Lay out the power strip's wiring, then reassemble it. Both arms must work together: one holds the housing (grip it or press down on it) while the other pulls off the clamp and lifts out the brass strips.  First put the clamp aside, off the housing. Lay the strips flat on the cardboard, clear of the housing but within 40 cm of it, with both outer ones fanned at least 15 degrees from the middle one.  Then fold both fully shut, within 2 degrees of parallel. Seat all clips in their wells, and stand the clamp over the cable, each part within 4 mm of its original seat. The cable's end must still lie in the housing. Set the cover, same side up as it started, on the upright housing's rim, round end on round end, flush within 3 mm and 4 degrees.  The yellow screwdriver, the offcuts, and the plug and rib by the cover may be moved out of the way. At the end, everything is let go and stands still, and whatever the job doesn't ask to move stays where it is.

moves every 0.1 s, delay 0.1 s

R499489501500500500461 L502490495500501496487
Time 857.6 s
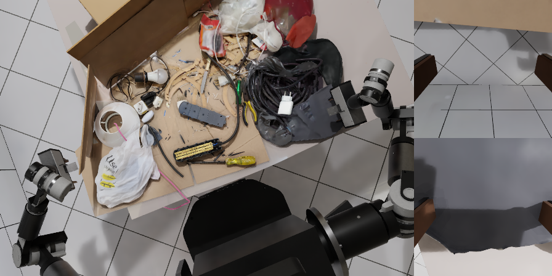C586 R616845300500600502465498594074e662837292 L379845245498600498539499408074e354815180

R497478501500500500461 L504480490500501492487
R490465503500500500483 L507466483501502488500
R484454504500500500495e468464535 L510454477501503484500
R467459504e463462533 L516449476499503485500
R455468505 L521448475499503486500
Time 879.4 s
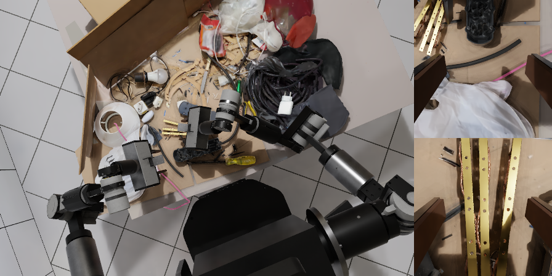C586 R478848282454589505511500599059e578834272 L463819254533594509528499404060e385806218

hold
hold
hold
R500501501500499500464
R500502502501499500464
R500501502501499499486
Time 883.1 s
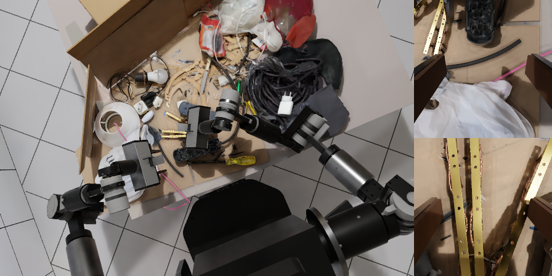C586 R478849282454589504509500600063e578833272 L463819254533594509528499404060e385806218

R500495500e500495506
Re501497505
hold
hold
hold
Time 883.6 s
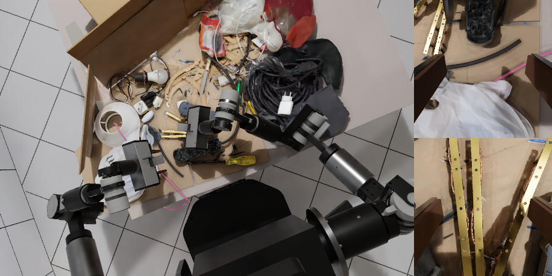C586 R478847282454589504509500600063e578832274 L463819254533594509528499404060e385806218

hold
hold
R499502503499498500480
R498503505498496500480
R499501504499497500493
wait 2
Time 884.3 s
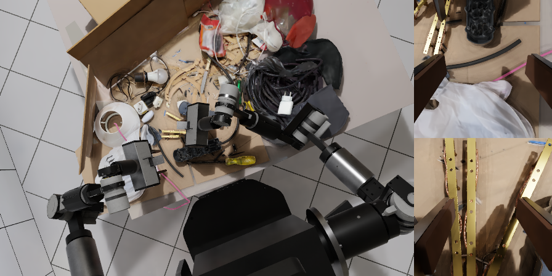C586 R478848284454589501505501600045e579832274 L463819254533594509528499404060e385806218

hold
R500502500
R500504500
R500504500
R500502500
hold
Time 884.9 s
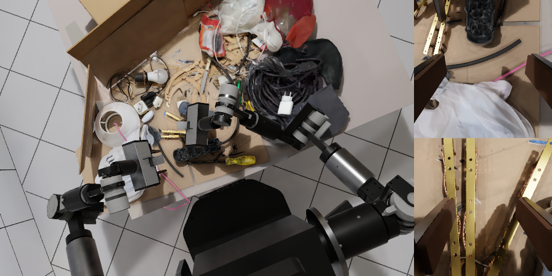C586 R477849284454589501505501600045e579832274 L463819254533594509528499404060e385806218

hold
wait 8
R500501498500500500506
R500501497500500500506
R501501497499500500510
R501501497499501499508
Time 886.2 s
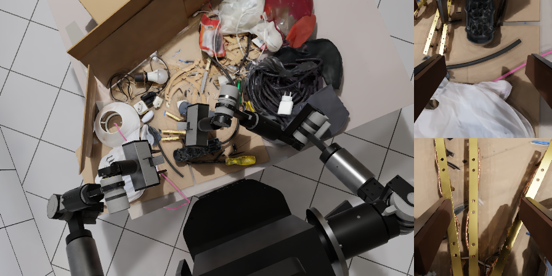C586 R477849283454589501505502600052e579832274 L463819254533594509528499404060e385806218

R500501497500501499510
R500501497500500500508
R500501499501500500500
R500500500502500500500
R501497500
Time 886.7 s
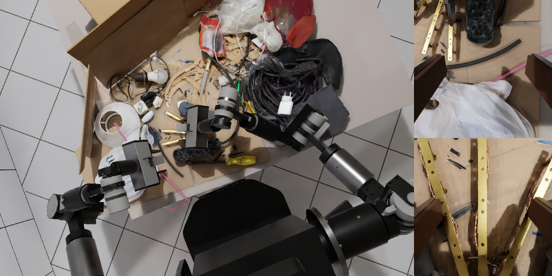C586 R477849282454589502505501600064e579833273 L463819254533594509528499404060e385806218

R501494500
R500496500
hold
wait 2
R505500500500500494500
R510500500499500488500
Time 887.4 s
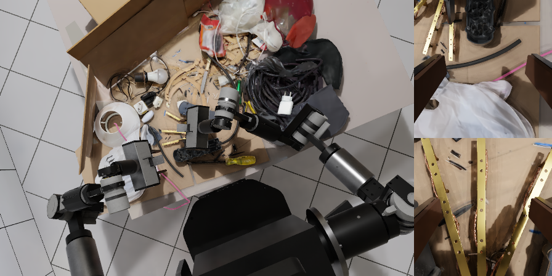C586 R478848282456590502505500600065e578831274 L463819254533594509528499404060e385806218

R513499499499500485500
R515499499499500483500
R511501500500500487500
R507505500500500491500
R503508500500500495500
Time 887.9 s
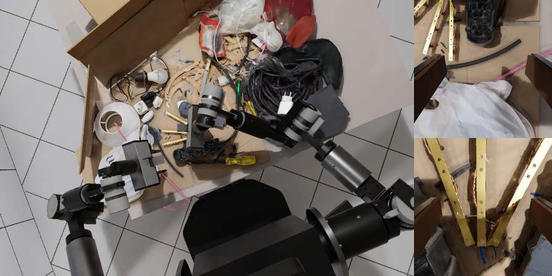C586 R485849281482598501506500600065e570821276 L463819254533594509528499404060e385806218

R500509500e499506492
R500506499500500500460e499507492
R500502497499500500460
R500500498500500500460
R500500499500500500471
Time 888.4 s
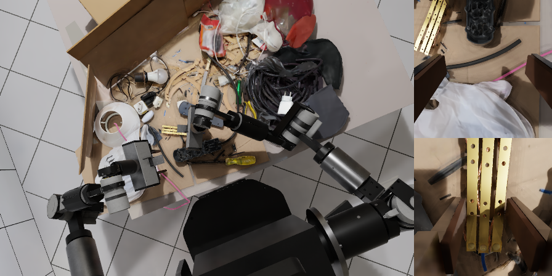C586 R486851281484599501506500600027e569821274 L463819254533594509528499404060e385806218

R500500499500500500476
R500500499500500500476
R500501499500500500476
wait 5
R500490500
R500480500
R500472500
R501468499500499500490
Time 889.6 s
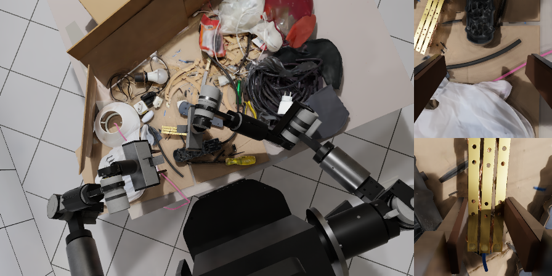C586 R486845280484599501506500600025e568819274 L463819254533594509528499404060e385806218

R510478487500490500490
R519490476500483501490
R521497474500481501490
R522500473501480500490e506516493
R515505481501487500490e504515492
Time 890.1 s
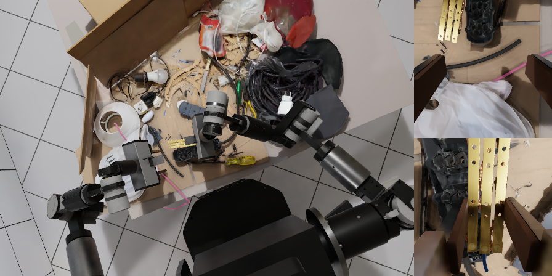C586 R494837270484599497480500598025e568819275 L463819254533594509528499404060e385806218

R507508489500494500490
R504505496500497500490
hold
hold
hold
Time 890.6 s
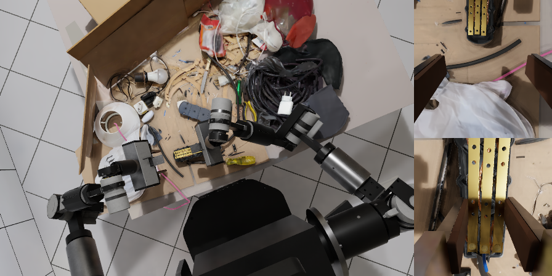C586 R497840266485599496471500596025e570823273 L463819254533594509528499404060e385806218

hold
R500501500500498500490
R499502500500496500490
R500505500
R500509500
R500510500
R500509500
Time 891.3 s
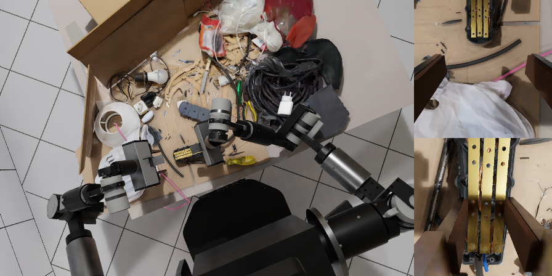C586 R497842266485599495468500595025e571824273 L463819254533594509528499404060e385806218

R500506500
R500504500
R500503500
hold
R500500500500499500514
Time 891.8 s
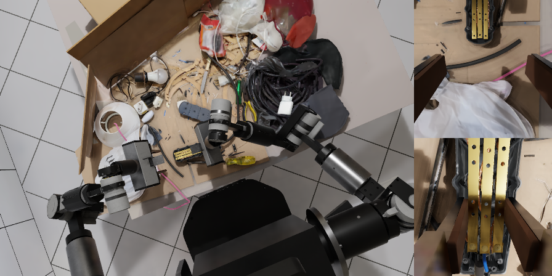C586 R497845266485599495468500595025e572826273 L463819254533594509528499404060e385806218

R500500500500499500511
hold
hold
hold
hold
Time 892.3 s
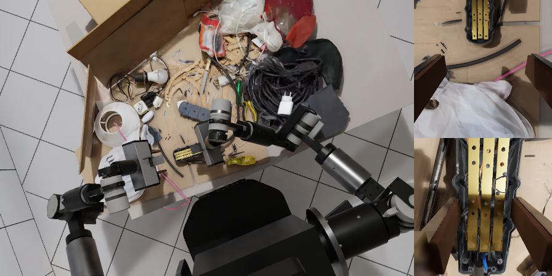C586 R497845266485599495467500594037e572826273 L463819254533594509528499404060e385806218

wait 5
R503490500500501499500
R506479500
R522487500502501495500
R539498501503502490500
R542502502503502490500
R543503502503502490500
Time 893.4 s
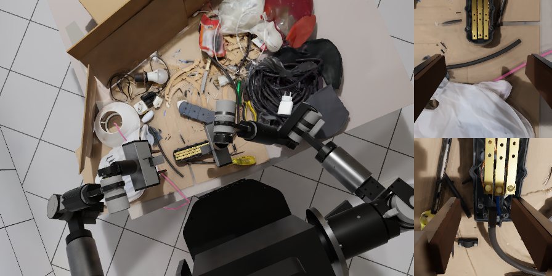C586 R510840266496600498469500595036e572824275 L463819254533594509528499404060e385806218

R539507501503502491500
R534511501503502492500
R519516500502501496500
R504520500
R501512500
